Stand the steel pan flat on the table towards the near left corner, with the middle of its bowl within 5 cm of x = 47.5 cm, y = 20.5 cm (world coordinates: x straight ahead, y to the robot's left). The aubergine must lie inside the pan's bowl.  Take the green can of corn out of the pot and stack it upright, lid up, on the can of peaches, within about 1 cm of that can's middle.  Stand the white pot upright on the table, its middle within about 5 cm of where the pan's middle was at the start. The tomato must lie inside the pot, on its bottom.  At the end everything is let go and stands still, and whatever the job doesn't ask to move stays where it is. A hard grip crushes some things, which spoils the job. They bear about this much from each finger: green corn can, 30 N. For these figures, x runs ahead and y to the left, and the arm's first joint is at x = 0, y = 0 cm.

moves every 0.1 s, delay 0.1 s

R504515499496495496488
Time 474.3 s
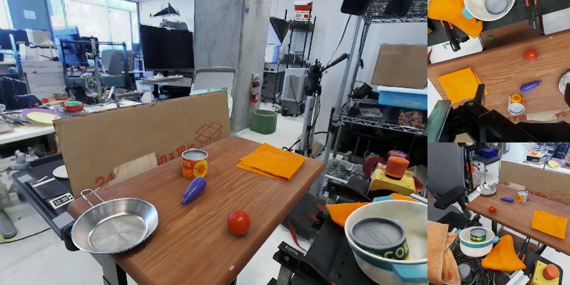C524 R541498317494597524418509443088e650414248

R508529499492490493488
R508528499492490493490
R509536499490487492500
R508539498489485491500
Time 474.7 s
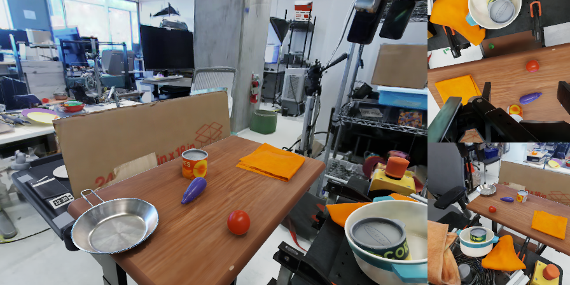C524 R544504317499598519422511438076e648412250

R506532498491487494500
R507536498490486493500
R508539499489484492500
R506531499491487494500
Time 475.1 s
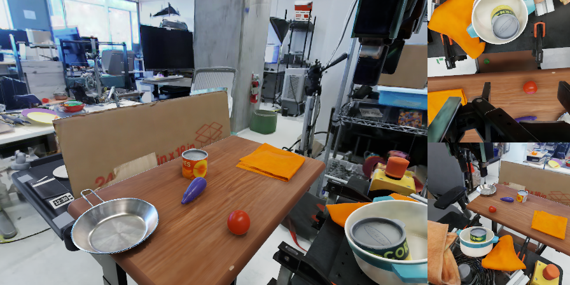C524 R546513316506599509432510428076e642407257

R507535500490486492500
R508539500490484491500
R506531501492487493500
R506535502491486492500
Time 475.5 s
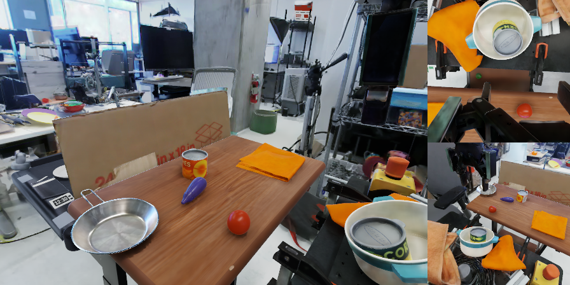C524 R550524315513599500442508419076e634403264

R507538502490484491500
R504529503492487493500
R504533503491486492500
R504537503489485491500
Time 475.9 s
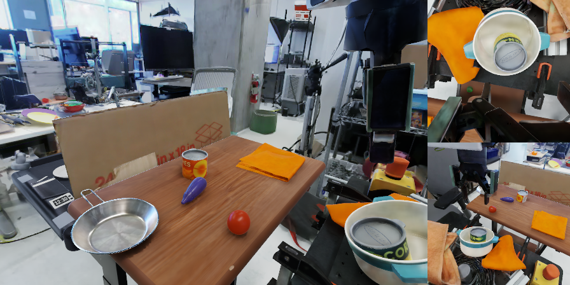C524 R553534314522597494453505412076e624400272

R502529504491487493500
R503532504491487493500
R503531505492488493500
R504530506492488493500
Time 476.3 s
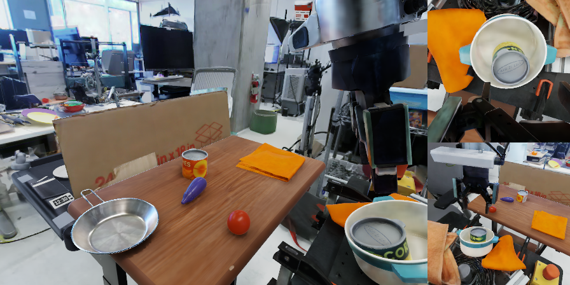C524 R555543313530594488464500407076e613399281

R502523506494491495500
R501520507495492496500
R500517508495492497500
R501515508496492497500
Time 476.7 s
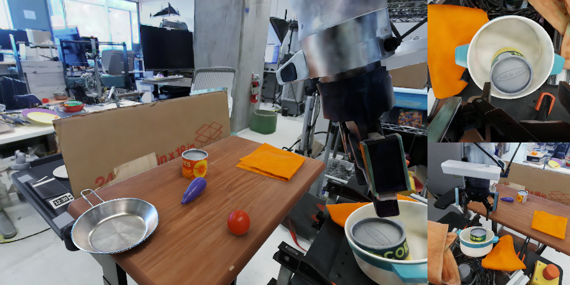C524 R557550313537591484472495404076e604400289

R501514508496493497500
R501512508497494498500
R501511508497495498500
R501511508497495498500
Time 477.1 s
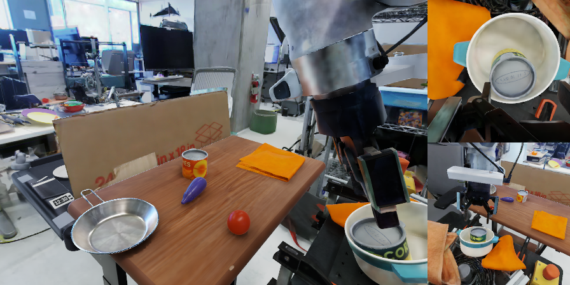C524 R558553313541590483477492403076e599402293

R501511508498495498500
R501508508498496499500
R500505508499497499500
R500503508
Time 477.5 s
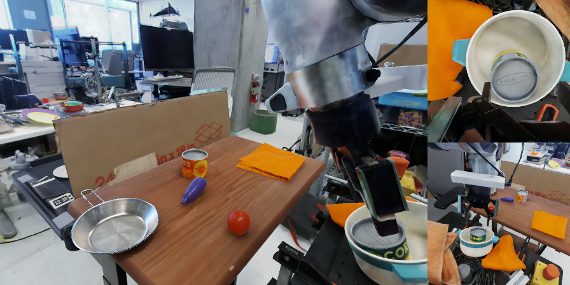C524 R558556313544588482480490403076e596403295

R500501508
R500500508
R500500508
R500500507
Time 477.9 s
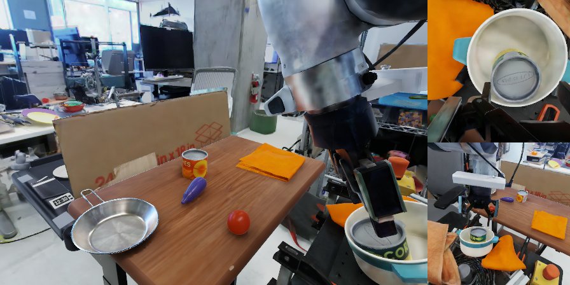C524 R558557314544588482480490402076e595404296

R500500504
hold
hold
hold
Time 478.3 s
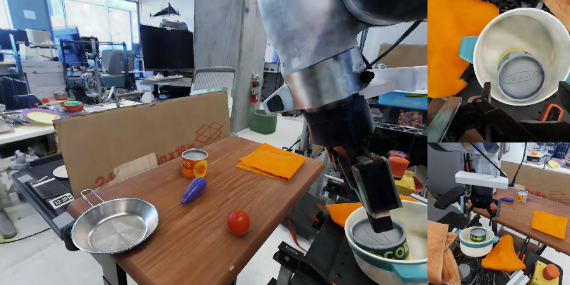C524 R558557315544588483481490402076e595404297

hold
R507509497503502500500
R514519495506505500500
R514518494506505500500
R513513494504505500500
R508506496503504500500
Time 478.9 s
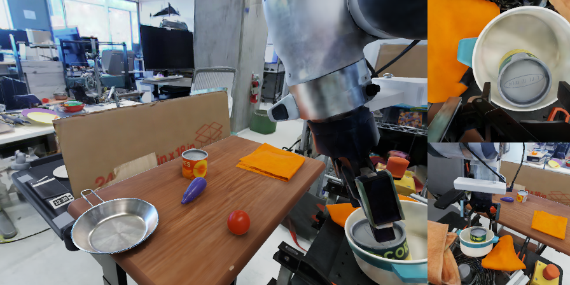C524 R560560314544589484480493402076e594404297

R504501498503503500500
R503500499503503500500
R503500499503503500500
R508509497
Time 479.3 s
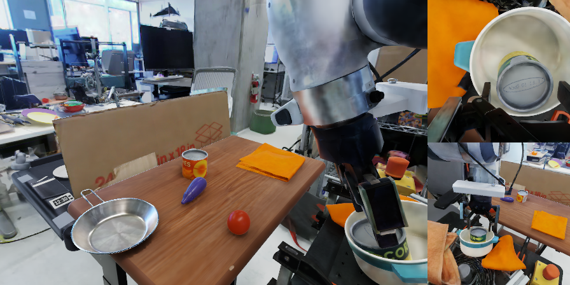C524 R561561314544589485479494403076e593405298

R512519495
R511517495
R508513496
R503507498
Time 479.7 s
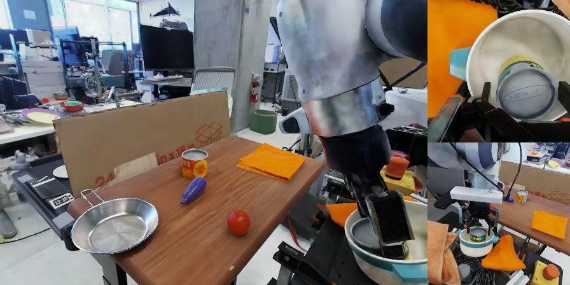C524 R564565313543589486477495403076e592405299

R500503500
hold
hold
R499501500500500500490
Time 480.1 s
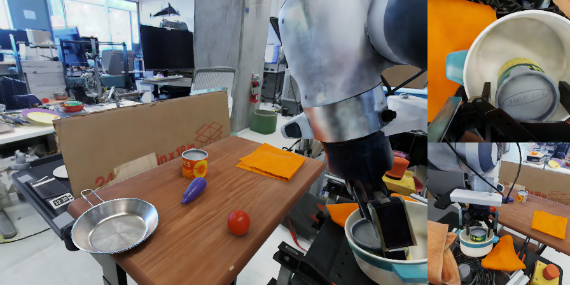C524 R564566313543589485477495403076e591405300

R499501500499500500490
R499500500499500500491
hold
hold
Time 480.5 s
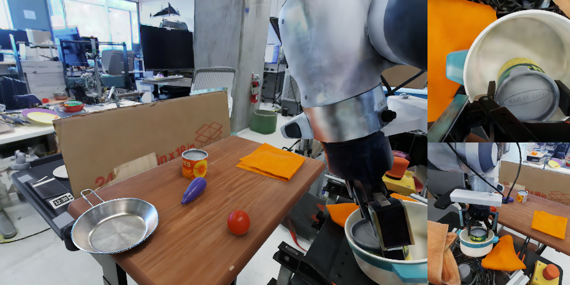C524 R564566313543589485477495403067e592405299

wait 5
R498486500
R495472502
R485450505
R476432507
R479441505
R488457500
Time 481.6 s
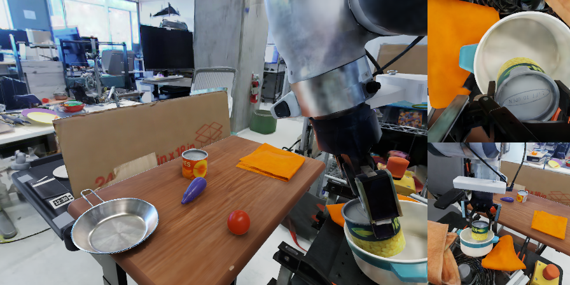C524 R559556316544588484476495403067e595404296

R498476495
R504489491
R505494491
R505495491
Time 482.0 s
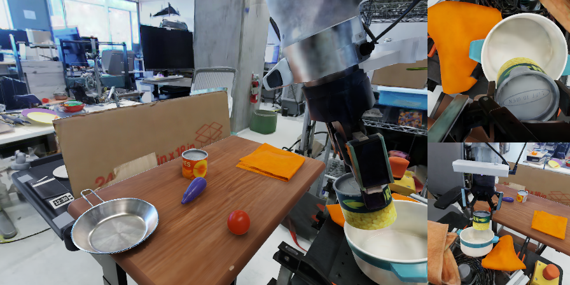C524 R557549317543589485476495403067e600402292

R504495492
R503495495
R502495497
R501496499
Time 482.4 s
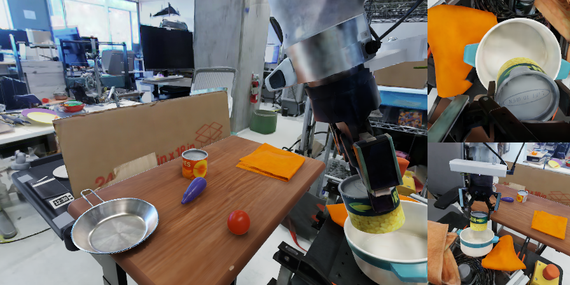C524 R557549315543589484477494403067e601401291

hold
hold
hold
R500502501
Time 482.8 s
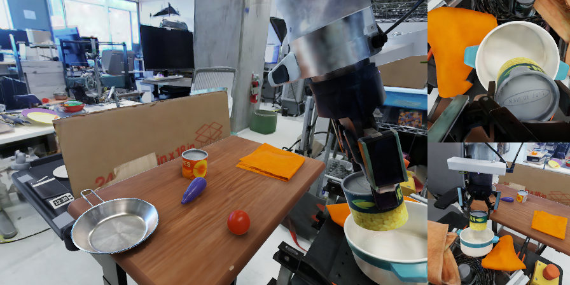C524 R558548315543589485477495403067e602401290

R499502501
R499502501
R499502501
R499502501
R499502501
R499502501
R489501512501501501500
R478500522502502503500
R468498533503503505500
R472499531503503505500
R471502535503503505500
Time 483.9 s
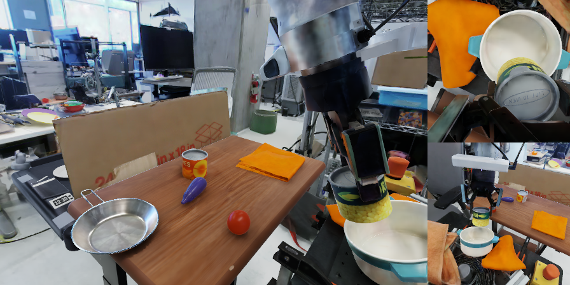C524 R553547319540590485475495403067e601401291

R470504538504503505500
R466505542504503506500
R473505536504502504500
R472506538504502504500
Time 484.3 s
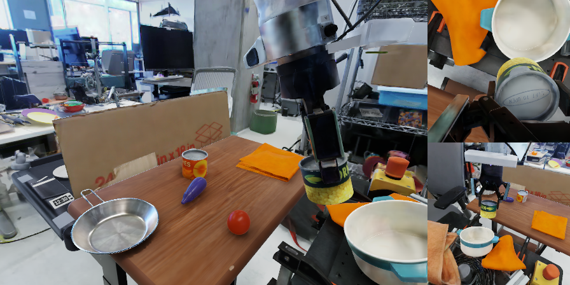C524 R545546327534593485471495404067e598402295

R470506540505502505500
R466506544505502506500
R474506537505502504500
R473506538504502504500
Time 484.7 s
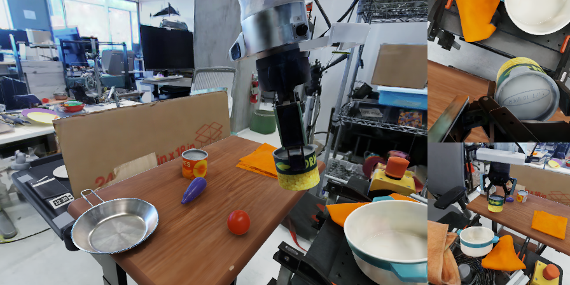C524 R536546335528595486469496405067e595404299

R471506540505502504500
R466506544505503505500
R473506537505502504500
R472507538505502504500
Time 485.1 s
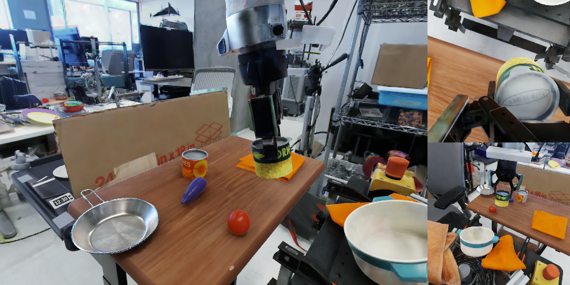C524 R528546344523597488466496406067e591406303

R471508540505503504500
R467507544505503505500
R473507537505503504500
R472508538505503504500
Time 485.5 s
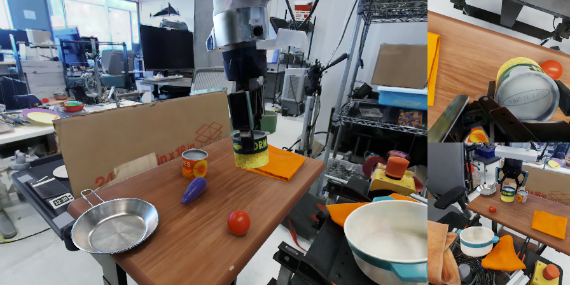C524 R520547352517598490464497407067e588409307

R470508539505503504500
R466508543505504505500
R473507537505503504500
R472508538505504504500
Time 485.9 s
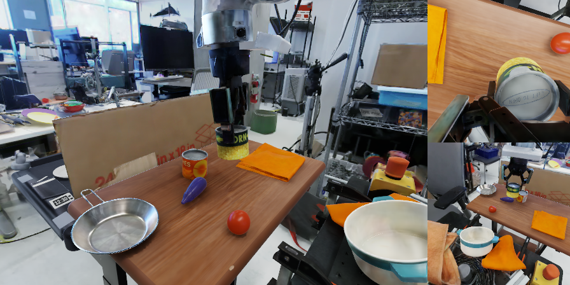C524 R512547361512599492461497408067e584412312

R470508539505504505500
R467508541505505505500
R472508536504505504500
R474508533504505504500
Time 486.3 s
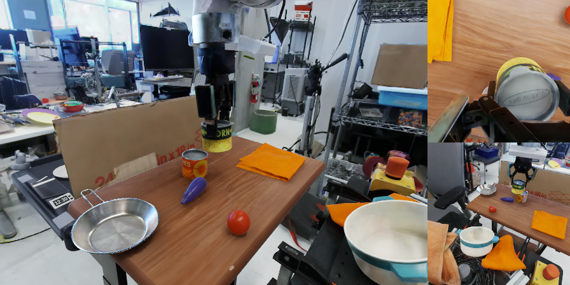C524 R505547370507600495459498409067e581416316

R477508529504505504500
R479508526504504503500
R481507523503504503500
R484507521503504502500
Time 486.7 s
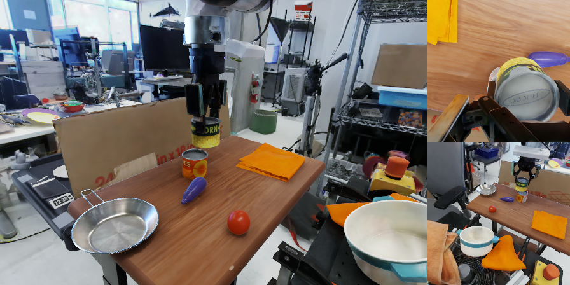C524 R499548376503600497458498409067e578419319

R486506519503504502500
R488506517502504502500
R489506516502504502500
R490506515502504502500
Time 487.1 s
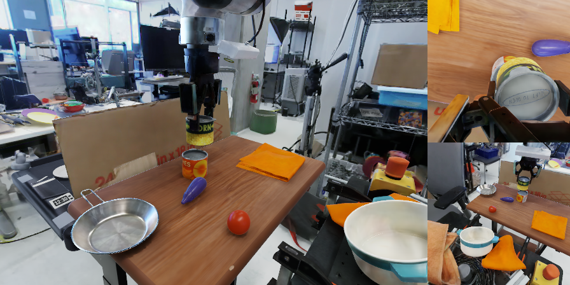C524 R496548379502600498457499410067e577421321

R490506515502504502500
R491506512502504502500
R493506510502503501500
R495506508501503501500
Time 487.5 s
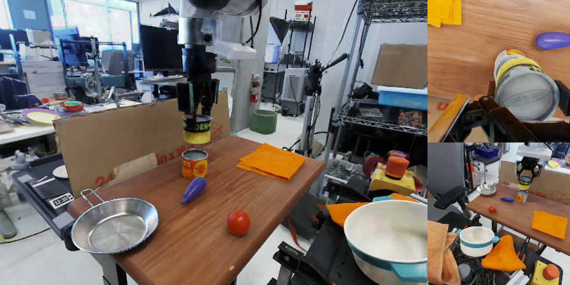C524 R494548382500600498456499410067e576423322

R496506507501503501500
R497506506501503501500
R497505506501503501500
R497505505
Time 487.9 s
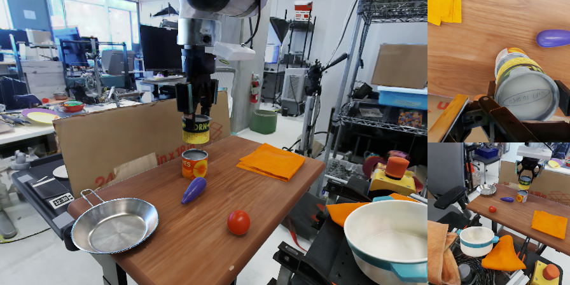C524 R494549382500600498455499411067e576423322

R498503504
R499502502
hold
hold
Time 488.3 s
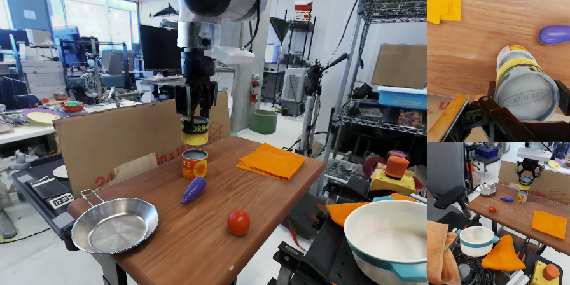C524 R493550383499600499454499411067e575424323

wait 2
R501506499
R501512499
R501516498
R502518498
R502516498
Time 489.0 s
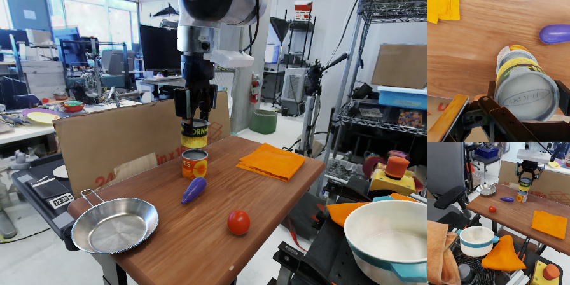C524 R493552383499600499453498412067e574425324

R502514498
R502511498
R502510498
R502510498
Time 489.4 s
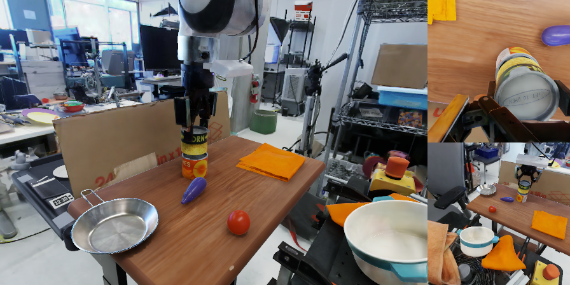C524 R493557383499600499453498412067e573427325

R502507498
R502505499
R502503499
R502501499
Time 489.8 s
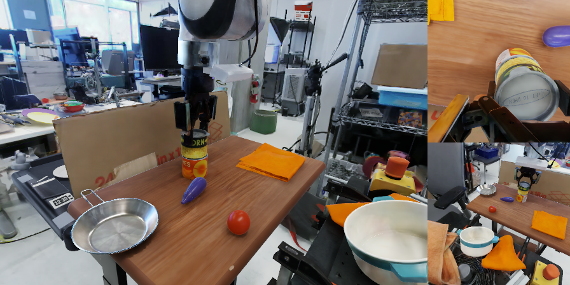C524 R493558383499600498453498412067e573428325

R502501499
R502501499
R502501499501500499515
R502501498501500499515
R502501498501500499513
